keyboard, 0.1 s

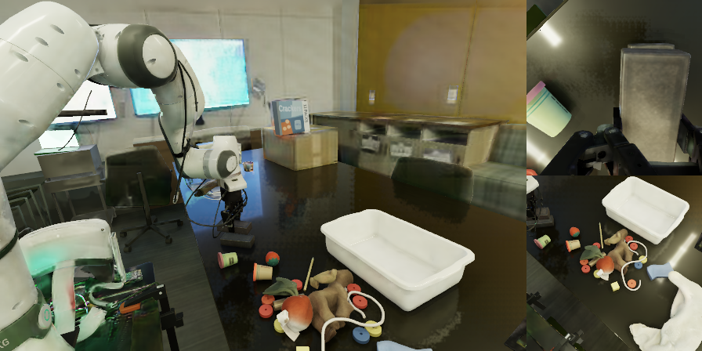R -140 470 877, -1 100 1, 32 -1 95, 51. Camera 555, -2 30 95, 100 7 0

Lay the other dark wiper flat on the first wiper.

> f3 w2 x40
